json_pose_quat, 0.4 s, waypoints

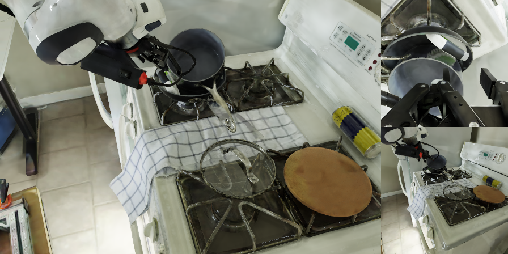R 490 261 182, 44 43 -79, -60 79 9, 45. Camera 273 -395 603, 32 65 -69, 90 -44 0
{"arm": {"position": [0.490, 0.261, 0.182], "rotation": [0.290, -0.290, 0.901, 0.144], "gripper": 0.045}}

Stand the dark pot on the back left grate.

{"arm": {"position": [0.539, 0.309, 0.188], "rotation": [0.342, -0.381, 0.841, 0.174]}}
